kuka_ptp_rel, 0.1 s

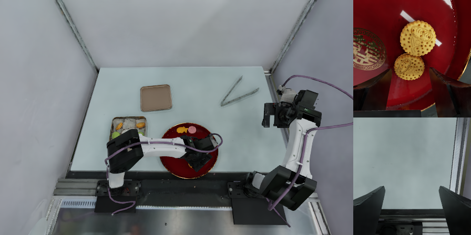R joints -28 69 67 -57 -15 -23, 254 -399 201, 56 0 -83, 1 -100 0, 85. L joints -72 109 71 -34 -6 -21, 125 -51 29, 19 -25 -95, -76 -65 2, 60. Camera -169 6 959, 51 3 -86, 2 -100 -2

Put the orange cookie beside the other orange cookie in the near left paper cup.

L: PTP_REL {A1 -0.04, A2 -0.17, A3 -0.18, A4 0.18, A5 -0.02, A6 -0.03}
L: GRIP(60.3)
